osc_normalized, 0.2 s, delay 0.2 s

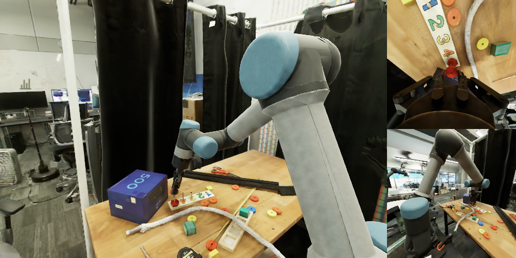R 645 37 91, 17 20 -97, -78 63 0, 33. Camera 54 478 541, 70 -67 -25, -69 -72 -2

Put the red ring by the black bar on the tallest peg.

[-0.003, -0.001, 0.002, 0.000, 0.000, 0.000, 0.46]
